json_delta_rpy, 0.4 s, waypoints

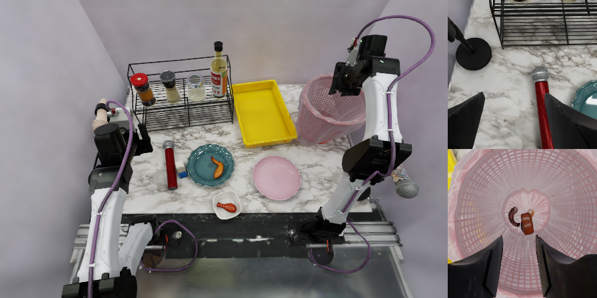R 470 -393 265, 63 -13 -76, -19 -98 0, 43. L 285 343 230, 89 11 -44, 13 -99 0, 72. Camera -113 44 852, 49 -1 -87, -1 -100 0

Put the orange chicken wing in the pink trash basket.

{"right": {"position": {"x": -67.7, "y": 157.5, "z": -20.9}, "rotation": {"roll": -0.5, "pitch": 6.0, "yaw": 10.4}}, "left": {"position": {"x": -0.2, "y": -0.1, "z": -0.1}, "rotation": {"roll": 0.0, "pitch": 0.1, "yaw": 0.0}, "grip": 0.83}}
